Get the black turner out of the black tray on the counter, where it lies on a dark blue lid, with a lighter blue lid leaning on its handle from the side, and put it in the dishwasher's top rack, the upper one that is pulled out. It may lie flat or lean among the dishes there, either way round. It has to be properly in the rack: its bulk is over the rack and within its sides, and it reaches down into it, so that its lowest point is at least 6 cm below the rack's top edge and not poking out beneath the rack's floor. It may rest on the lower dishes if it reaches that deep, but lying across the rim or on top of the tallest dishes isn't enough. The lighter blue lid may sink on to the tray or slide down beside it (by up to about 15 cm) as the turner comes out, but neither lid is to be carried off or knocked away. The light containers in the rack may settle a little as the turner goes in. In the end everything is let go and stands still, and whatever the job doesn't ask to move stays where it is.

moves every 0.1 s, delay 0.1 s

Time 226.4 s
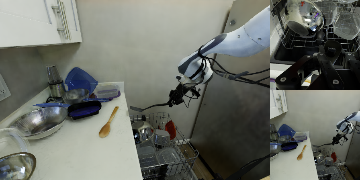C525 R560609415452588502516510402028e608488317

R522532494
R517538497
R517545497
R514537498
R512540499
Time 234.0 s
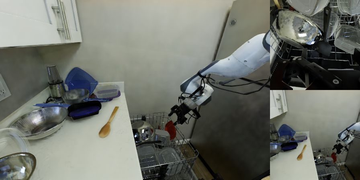C525 R565641413443582504511512401087e622502337

R496495498498498502500
R496494500
R496494502
R498495503
R498496504
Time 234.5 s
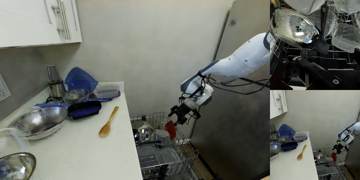C525 R564640412442581501513511401087e622502336

R499498503
R499500502
hold
hold
hold
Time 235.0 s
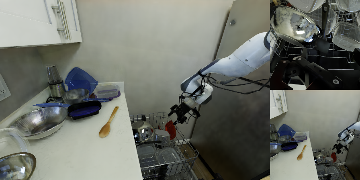C525 R563639413441581501513511401087e622501336

hold
hold
hold
hold
hold
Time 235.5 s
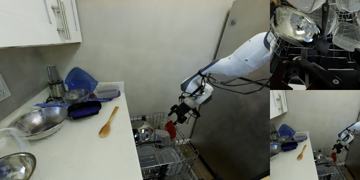C525 R563639413441581501513511401087e622501336

hold
hold
hold
hold
hold
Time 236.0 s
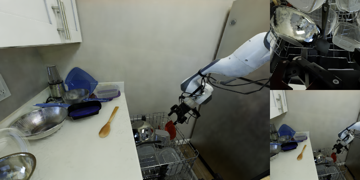C525 R563639413441581501513511401087e622501336

done
